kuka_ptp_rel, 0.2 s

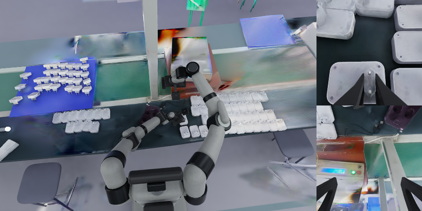R joints -74 32 -39 -70 -35 -68 -79, 561 -130 365, 34 1 -94, -1 100 1, 90. L joints -41 -10 -60 -48 14 19 -35, 492 -215 44, 9 -70 -71, -99 -11 -1, 14. Camera -138 -11 1255, 54 -2 -84, -7 -100 -2

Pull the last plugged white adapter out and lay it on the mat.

R: GRIP(89.8)
L: PTP_REL {A1 0.20, A2 -0.45, A3 0.15, A4 0.82, A5 -0.87, A6 -0.64, A7 -0.09}
L: GRIP(0.0)
